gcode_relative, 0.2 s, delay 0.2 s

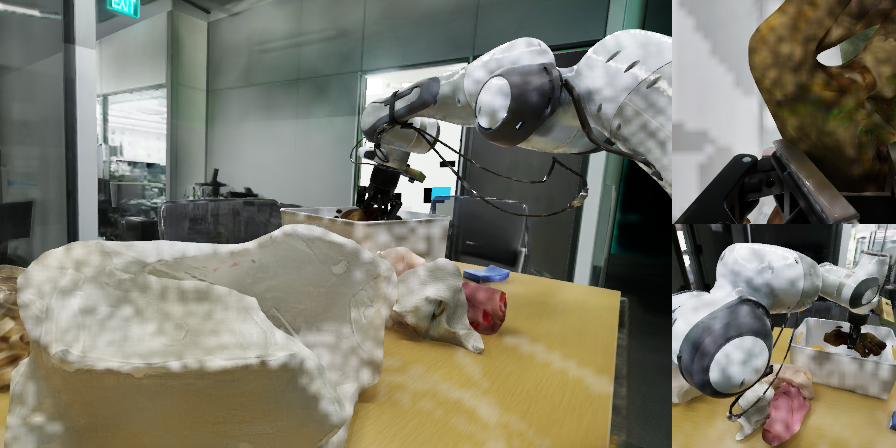R 753 -359 121, 25 4 -97, -97 -1 -25, 52. Camera 74 472 254, 69 -71 -12, -71 -70 6

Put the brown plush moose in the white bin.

G91 G1 X0.5 Y-0.8 Z-13.0 A-0.1 B-0.1 C0.0 S12.0
